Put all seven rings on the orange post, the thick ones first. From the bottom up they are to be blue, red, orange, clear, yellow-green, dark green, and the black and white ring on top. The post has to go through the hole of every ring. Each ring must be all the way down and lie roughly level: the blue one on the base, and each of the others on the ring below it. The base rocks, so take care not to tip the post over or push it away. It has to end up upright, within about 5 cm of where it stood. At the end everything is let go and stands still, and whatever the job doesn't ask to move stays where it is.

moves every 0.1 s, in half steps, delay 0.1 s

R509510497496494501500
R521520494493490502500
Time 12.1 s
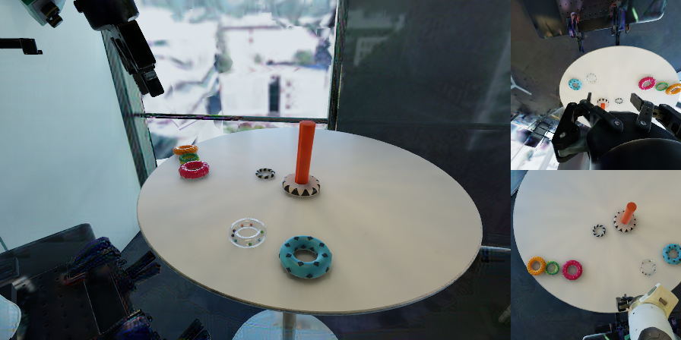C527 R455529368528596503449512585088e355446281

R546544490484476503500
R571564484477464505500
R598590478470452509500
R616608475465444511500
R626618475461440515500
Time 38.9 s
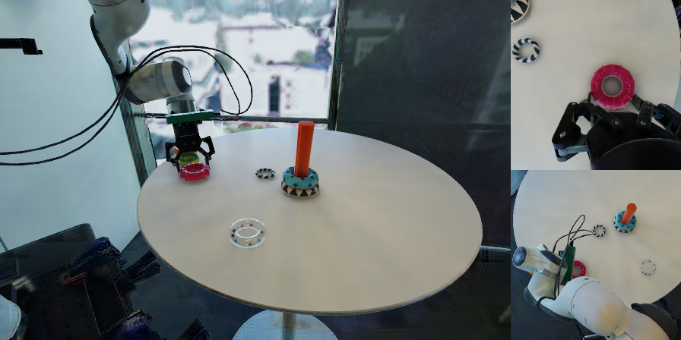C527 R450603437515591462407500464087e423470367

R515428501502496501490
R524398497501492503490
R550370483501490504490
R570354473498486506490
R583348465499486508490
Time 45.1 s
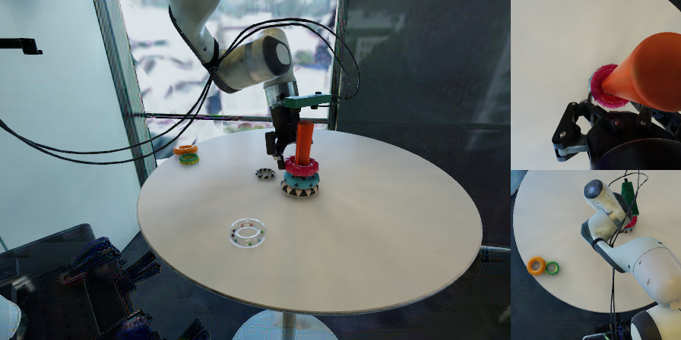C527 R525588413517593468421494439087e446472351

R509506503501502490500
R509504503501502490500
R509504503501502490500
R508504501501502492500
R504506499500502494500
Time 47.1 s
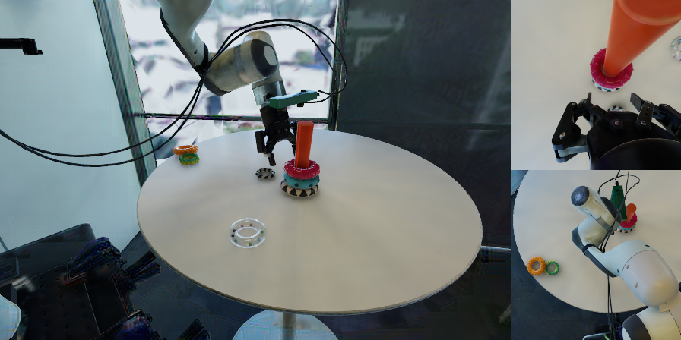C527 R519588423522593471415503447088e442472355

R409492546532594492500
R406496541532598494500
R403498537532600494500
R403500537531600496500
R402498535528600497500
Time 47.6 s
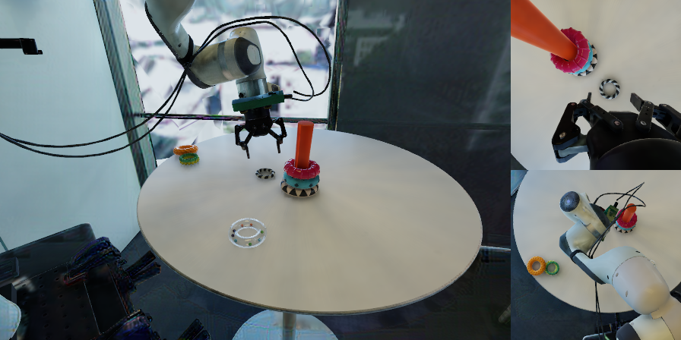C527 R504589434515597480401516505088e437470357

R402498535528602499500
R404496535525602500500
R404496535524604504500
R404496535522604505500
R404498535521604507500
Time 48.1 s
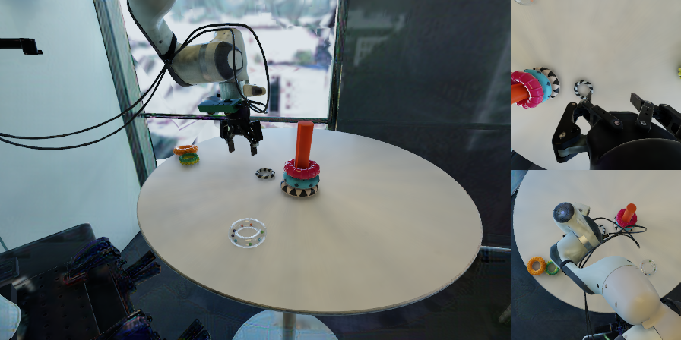C527 R489590442508599489422513561088e432466358

R404498535518604508500
R404498535517604512500
R404498535516602514500
R406498536514602515500
R406498534513604517500
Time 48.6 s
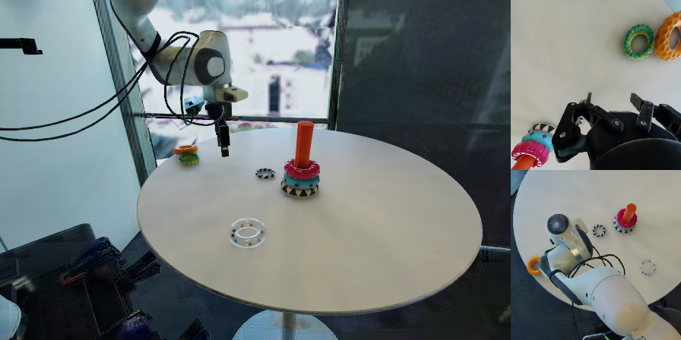C527 R470592452499600501482499598088e425464360

R406498536510604520500
R404498535509604522500
R406498536509602524500
R405498538508602526500
R410498535506598527500
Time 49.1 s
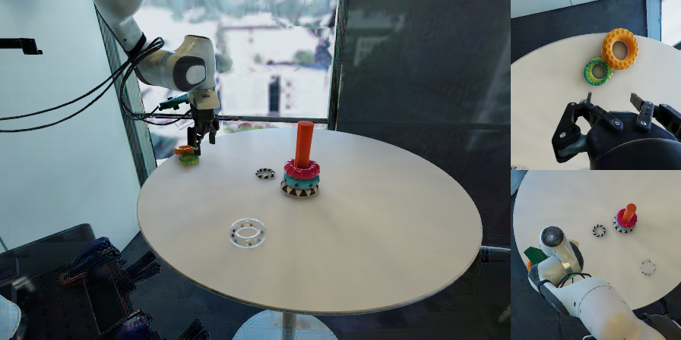C527 R454593460492599511547494588088e419463363

R415498533503592528500
R433496524503572524500
R450494517502554520500
R470494507500532513500
R483494501499518508500
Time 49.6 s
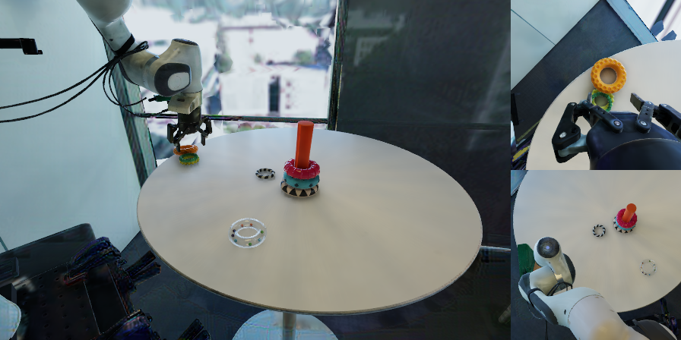C527 R441594466487597519583500556088e414463364

R488494498500510506500
R488494498500506506500
R486494497500504506500
R485494499500502506500
R488494498
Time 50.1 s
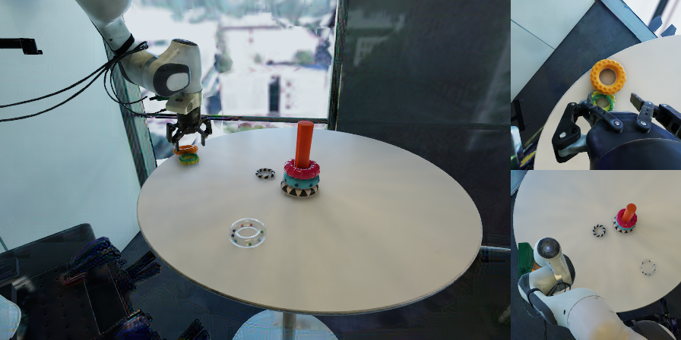C527 R441594467487597520586502551088e414463365

R491494497
R493494496
R496496494
R497498495
hold
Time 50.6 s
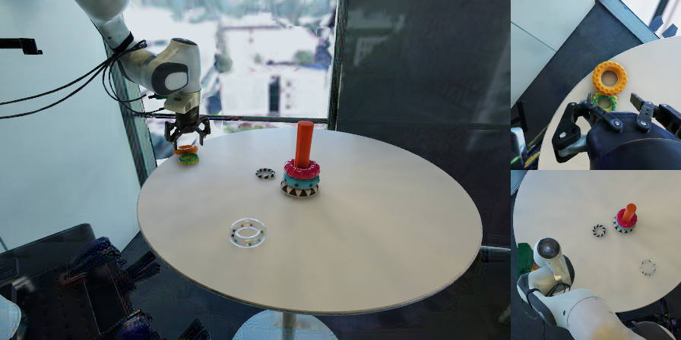C527 R440593467485597520587503550088e414462364

hold
hold
hold
hold
hold
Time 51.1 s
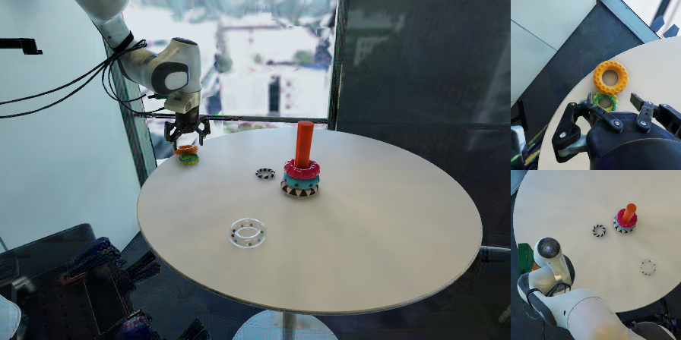C527 R439593466485597519586503551088e414462364

R498516506
R496532511
R492544518
R488552530
R487546538
R491536547
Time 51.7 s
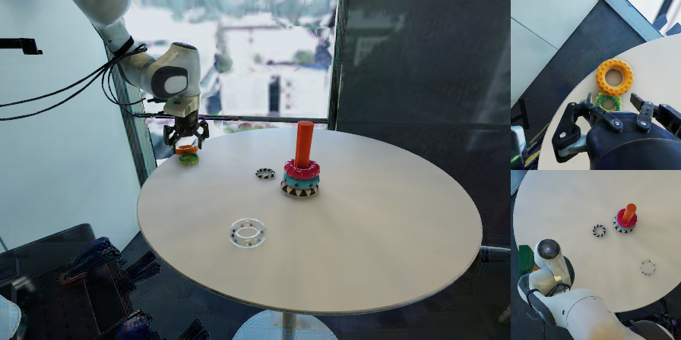C527 R438597465484597518586505552088e413464365

R496526545505502497500
R502518539505504497500
R504514533505504497500
R506514527505504497500
R506514525505504497500
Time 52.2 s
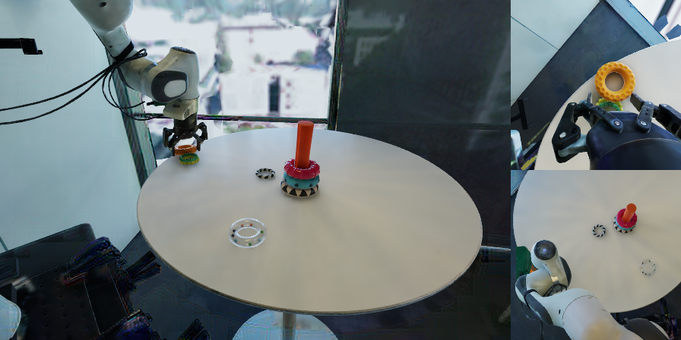C527 R436599468484597518585505553088e413466368

R504514525504504499500
R501514522
R501510517
R499506510
R498500506
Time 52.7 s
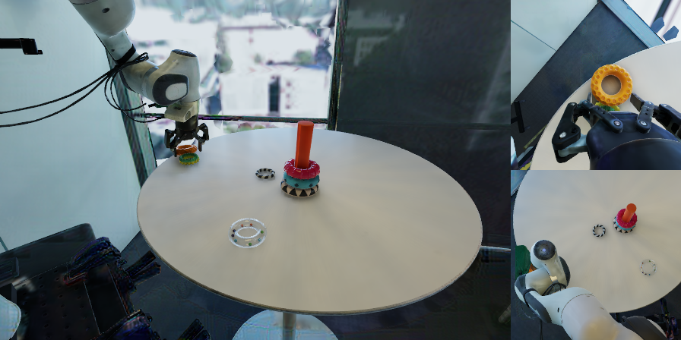C527 R437601471485597520585503552088e414468369

hold
R501494498
R501496496
R502496494
R502496494
R500498494
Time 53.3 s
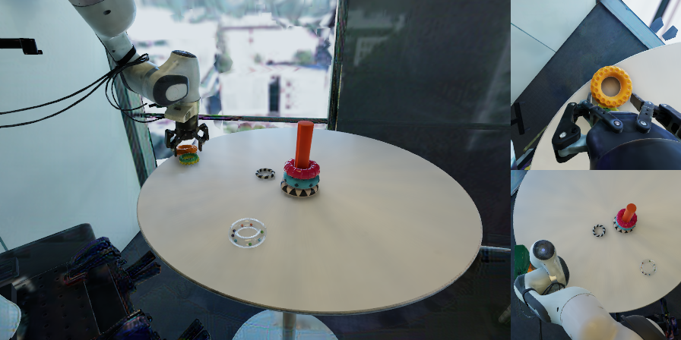C527 R437601472485597520586503551088e414469369

R499498496
R499498496
R497498495
R497498495
R499498496
R499498496
R499498496
R499498496
R499498496
R501486492
R504476489
R509462478
R515454469
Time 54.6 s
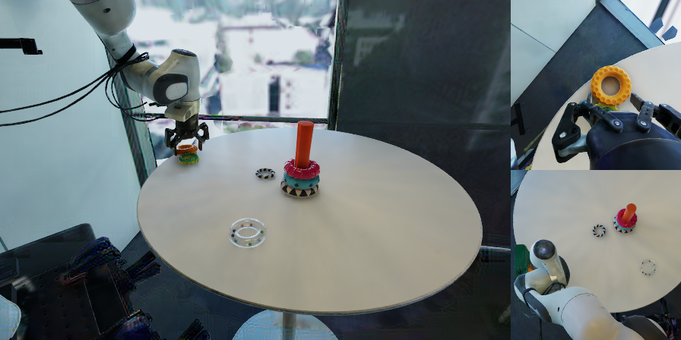C527 R437600472485597521586503551088e414468369

R515460467
R512468470
R508482477
R503494484
R501500490
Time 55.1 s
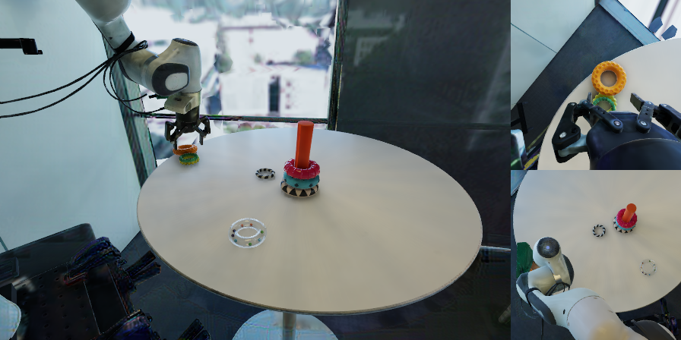C527 R439593468484597521587503550088e414463365

R502502494
R503502497
R503500497
hold
hold
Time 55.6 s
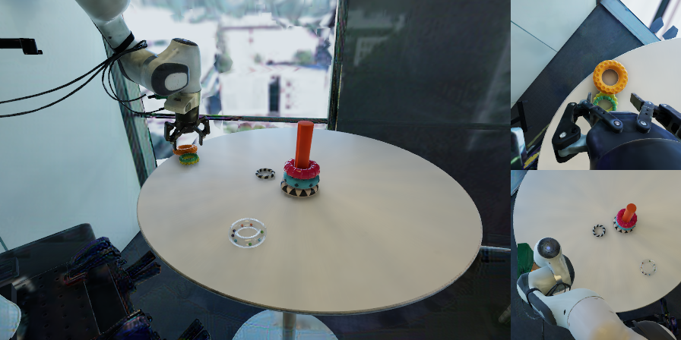C527 R439593467484597520586503551088e414463364

R504500499
hold
hold
hold
hold
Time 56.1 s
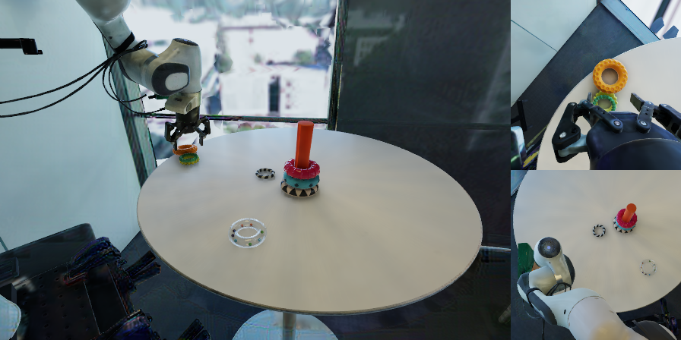C527 R439594467484597520586503551088e414463364

hold
R496516507
R491532514
R486542523
R480552534501502498500
R482546542
R484538547
R492528542503504497500
R499522535503506497500
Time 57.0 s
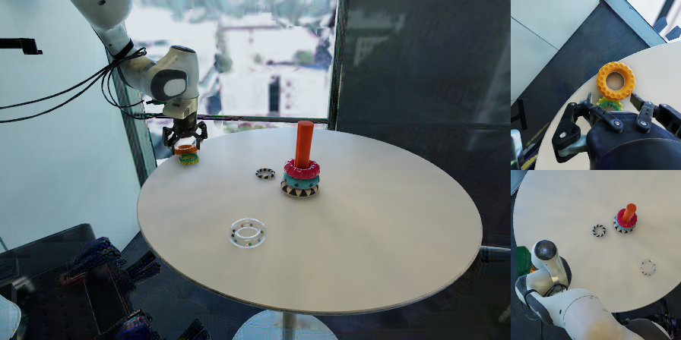C527 R436598468483597518585504553088e413465367

R505518529503506497500
R506516525503506497500
R505516523501506496500
R506516521501506496500
R503516518501506498500
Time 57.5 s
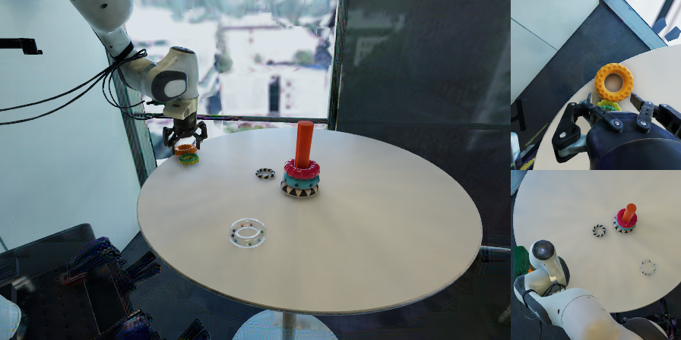C527 R436599470484597519585504553088e413467368

R502512513
R502506507
R503500503
hold
R501496498
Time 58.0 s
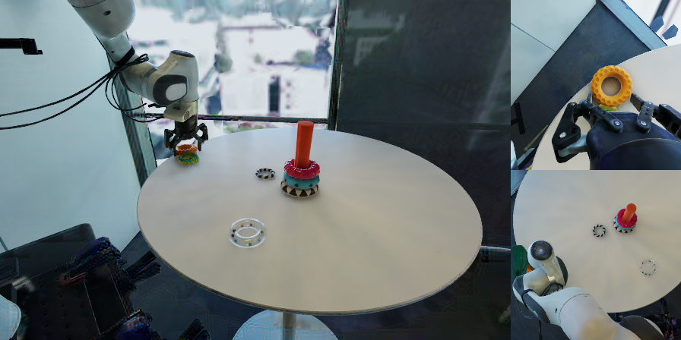C527 R436601473485597520586503551088e413470370

R499496497
R497498495
R497498495
R497498495
R497498495
R497498495
R497498495
R497498495
R497498495
R497498495
R497498495
R497498497
R497496497
R499496497
R499496497
R499496497
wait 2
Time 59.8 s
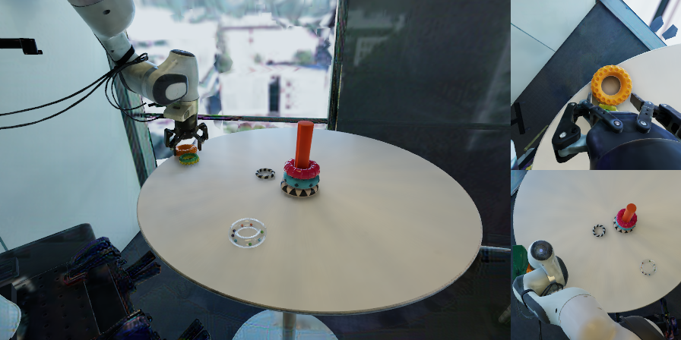C527 R436601472485597520586503551088e413469370

hold
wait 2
R498504506511500504500
R494506511520500509500
R493506515530500512500
R496506513534500513500
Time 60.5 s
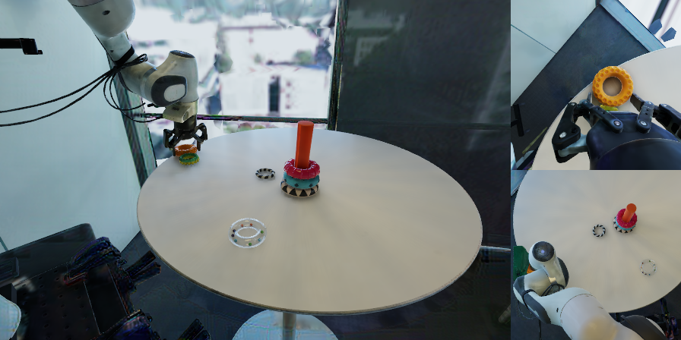C527 R435601473484596523586502551088e414469369

R501504509526500511500
R504502508517500506500
R504500508511500504500
R503500511508500501500
R501500511508502501500
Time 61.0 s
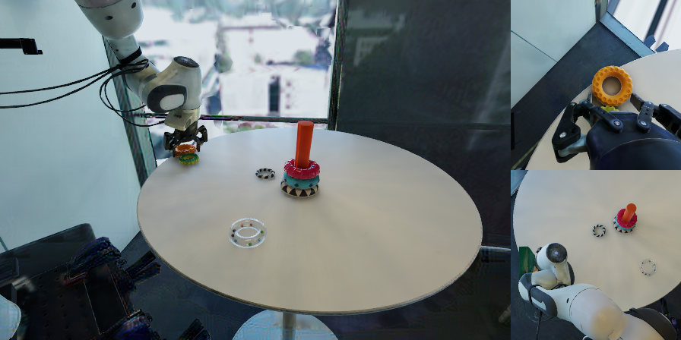C527 R434602473479592532586502552088e420469367

R503500509508502501500
R504502508506502500500
R505504504
R505504504
R503504503
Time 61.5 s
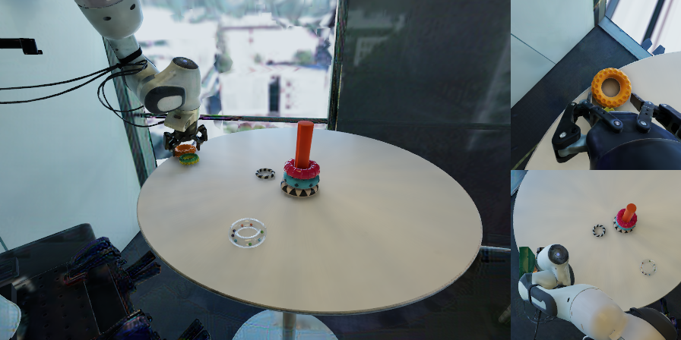C527 R434601474479591535586500551088e420469367

R501504504
R499504504
R499504504
R501504504
R501502503
hold
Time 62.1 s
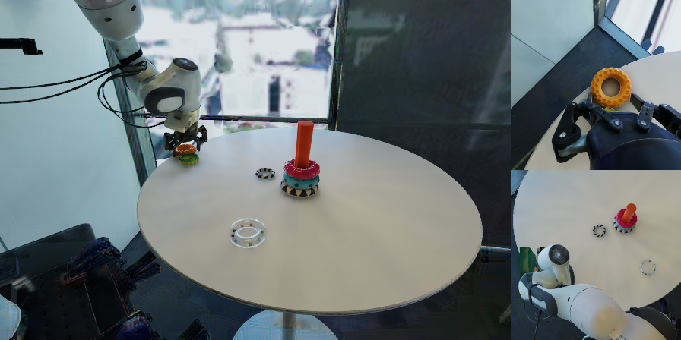C527 R435602474479591536586500551088e421469367

R501498504
R501498504
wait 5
R497506501
R496508501
R496508501
R496506501
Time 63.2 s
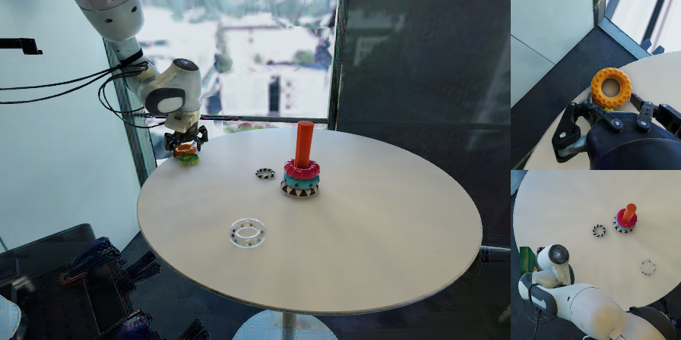C527 R435602474479591536586500551088e421469367

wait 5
R501488496
R505478491
R510462482
R515446473
R516446465
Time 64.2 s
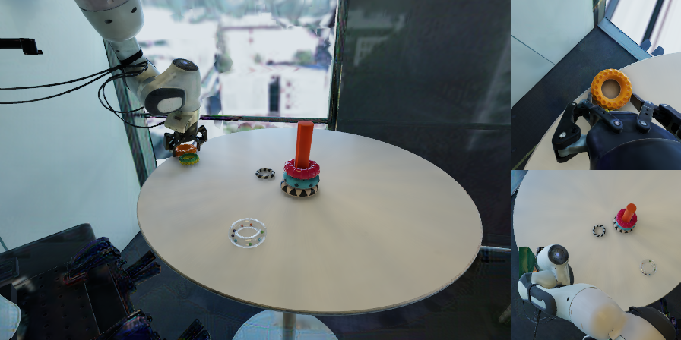C527 R435601475479591536586499551088e421469367

R515452456
R508468456
R503480459495498503500
R499486464494498504500
R498490468494496504500
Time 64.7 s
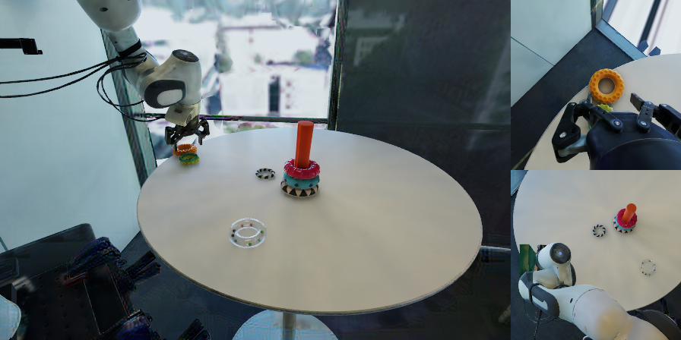C527 R437596474481591538587498550088e420466364

R497490470495496503500
R499488472495498503500
R499488477
R500490481
R499494489
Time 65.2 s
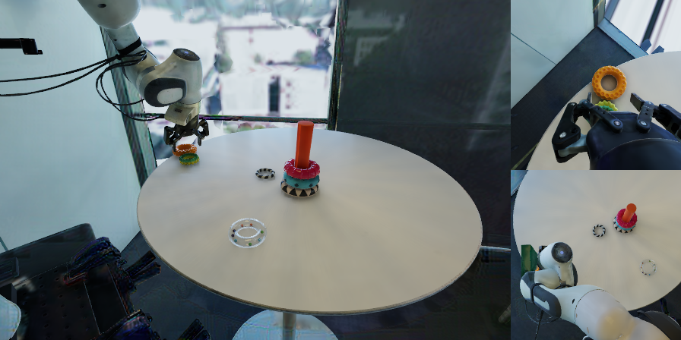C527 R437595471479591536586500551088e420464363

R500498494
hold
R501504503
R501504504
R501504504
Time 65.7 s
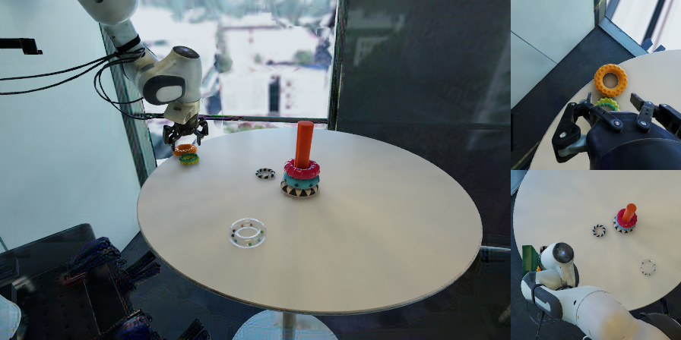C527 R436594470479591535586500551088e420463362

R500504506
R500504506
R500504506
R500504506
R500504506
R500504506
R500504506
R500502506
R503502505
R503502505
R503502503
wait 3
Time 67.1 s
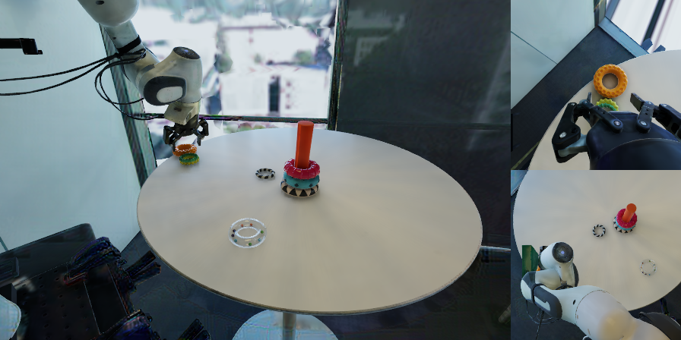C527 R437595470479591535586500551088e420463362

hold
R499516504
R499534508
R497546516
R494552523
R491540528
R490526530
R494510525
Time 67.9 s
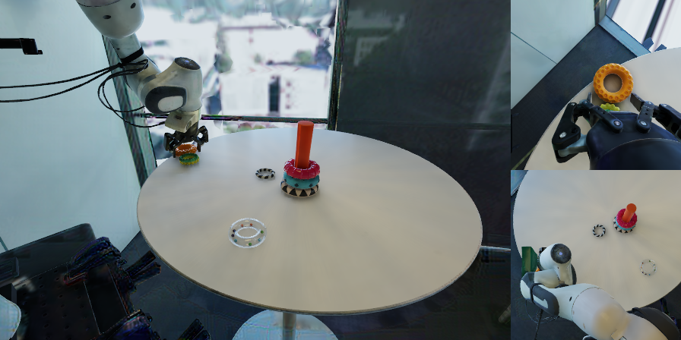C527 R435602472478591535586501551088e421468366

R499502516
R503498509
R505498504
R504500501
hold
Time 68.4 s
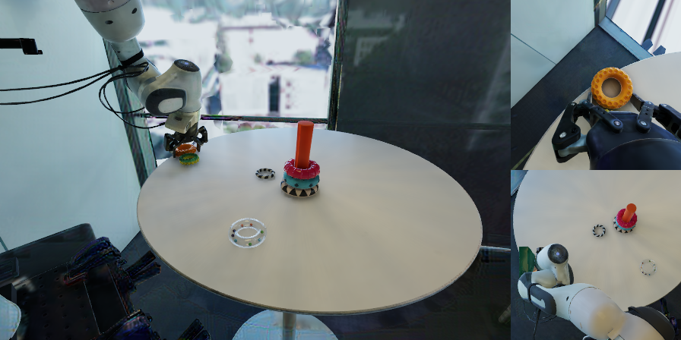C527 R434603475479591535586500551088e420470368

hold
hold
R504488495
R507478492
R510462482
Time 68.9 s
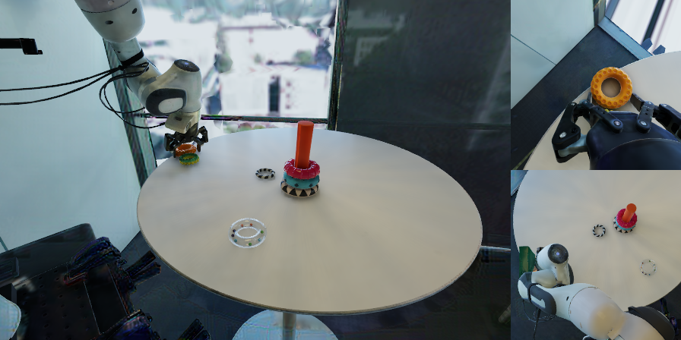C527 R435603475479591535586500551088e420470367

R515446473
R513446468
R509450461
R501466458
R496476461497496503500
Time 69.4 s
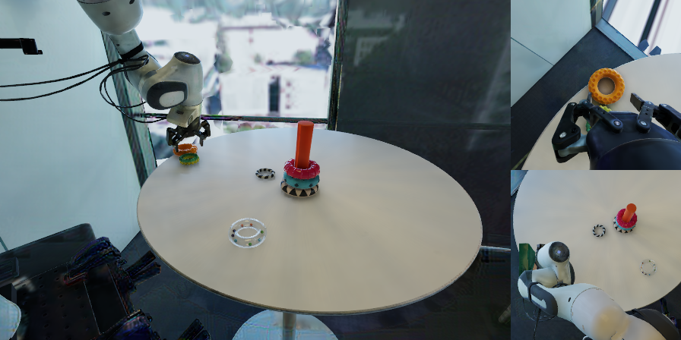C527 R438597475481591537587498550088e420467366

R492484466496496505500
R491488470496496505500
R492488472497496503500
R492486474497496503500
R492486478
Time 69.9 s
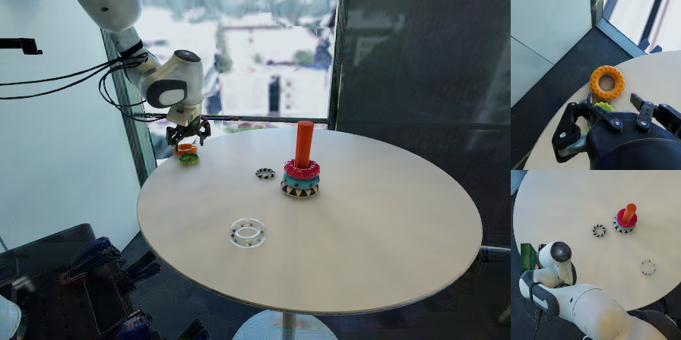C527 R438596473480591536587499550088e420465364

R492486485
R494492492
R497498497
hold
R501504503
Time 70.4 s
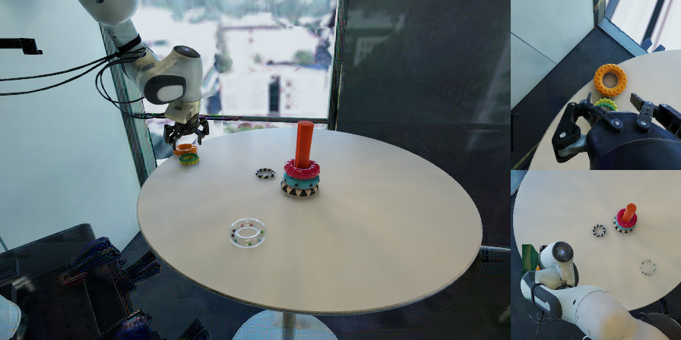C527 R437594470479591535586500551088e420463362

R503504505
R503504505
R503504505
R503504505
R503504505
R503504505
R503504505
R503504505
R501504504
R500502506
R502502507
R502500507
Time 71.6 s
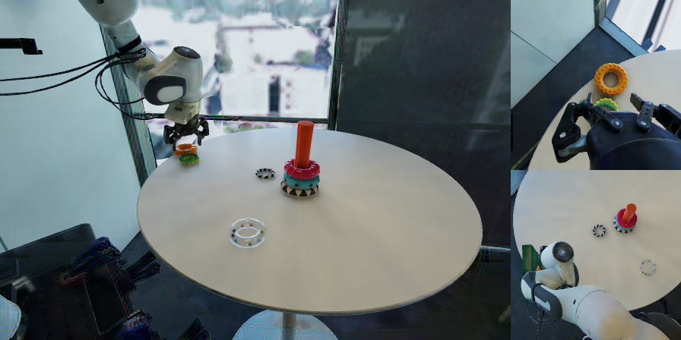C527 R437594470479591535586500551088e420463362

R501500504
hold
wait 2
R499510502
R500522506
R498538512
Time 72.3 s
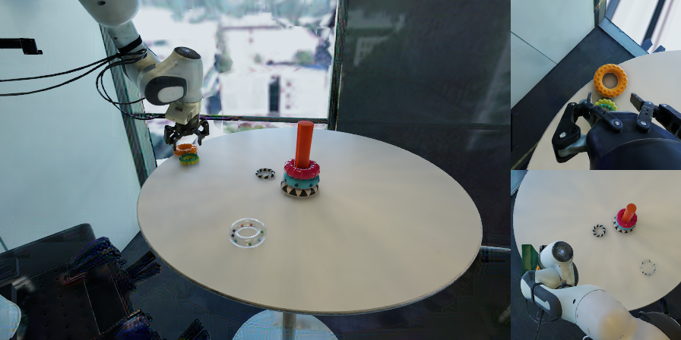C527 R437595471479591535586500551088e420464363

R497548516
R495544522
R491536527
R491520528
R491510528
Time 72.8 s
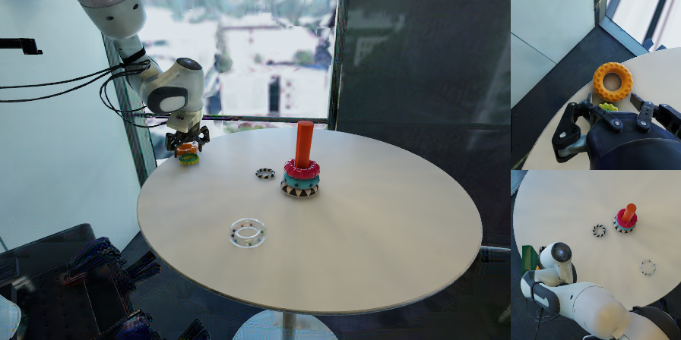C527 R436602473478591535586501551088e422469366

R493502521
R496500513
R498500506
hold
hold
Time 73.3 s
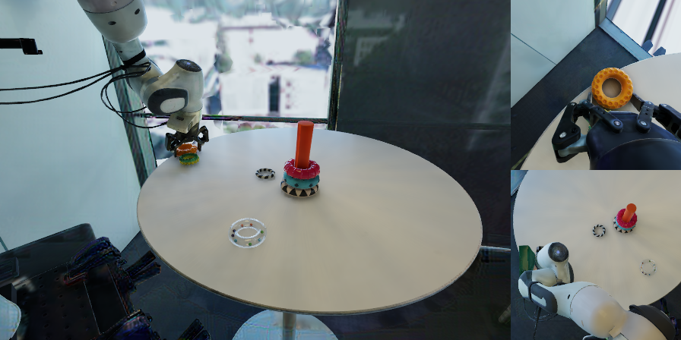C527 R435602476478591536585500552088e421471367

hold
hold
hold
hold
hold
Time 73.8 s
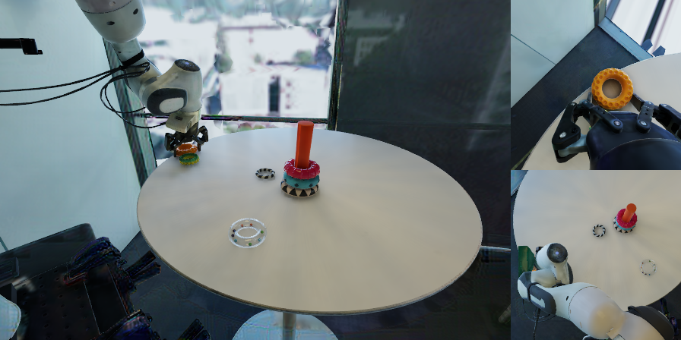C527 R435603476479591535586500552088e421471368

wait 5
R501488496
R505478491
R510462482
R513446473
R511446468
